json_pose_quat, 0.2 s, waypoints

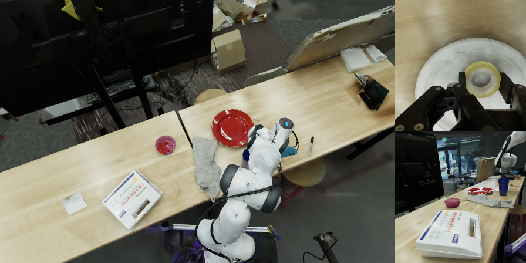R 485 -295 25, 0 -1 -100, -21 98 -1, 45. Camera -83 109 1422, 45 1 -90, 0 -100 -1
{"arm": {"position": [0.485, -0.295, 0.025], "rotation": [0.001, -0.104, 0.995, -0.004], "gripper": 0.045}}

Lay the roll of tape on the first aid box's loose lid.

{"arm": {"position": [0.484, -0.293, 0.026], "rotation": [0.000, -0.104, 0.995, 0.000], "gripper": 0.004}}
